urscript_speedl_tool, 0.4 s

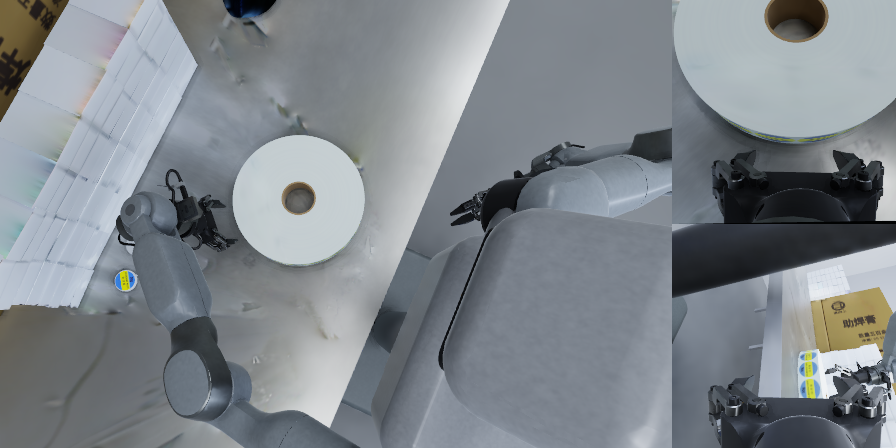R 285 1195 216, -91 18 -39, -23 -97 11, 89. L -258 1193 204, 36 92 14, 36 0 -93, 89. Camera 1230, 0 99 17, 100 0 0

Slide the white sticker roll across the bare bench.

speedl(in_tool([0.000, 0.000, 0.000, 0.00, 0.00, 0.00]), a=5) # right
rq_move(0) # right
speedl(in_tool([0.045, 0.005, 0.017, 0.00, 0.00, 0.00]), a=5) # left
rq_move(0) # left
